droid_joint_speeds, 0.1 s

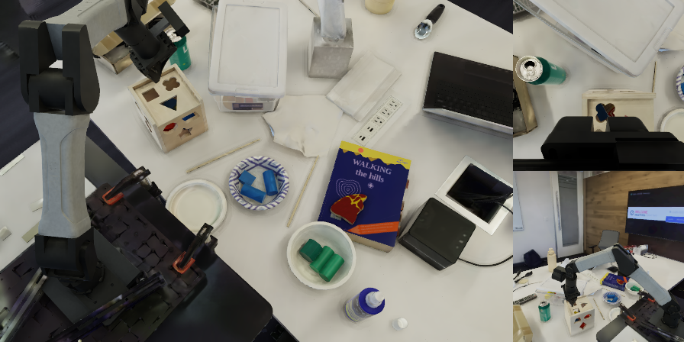R joints 34 141 116 -53 16 49, 418 268 154, 32 -11 -94, -28 -96 2, 0. Camera 86 -343 932, 34 29 -89, 65 -76 0

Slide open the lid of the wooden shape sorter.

[0.00, -0.01, -0.02, 0.01, 0.00, 0.00, 1.00]
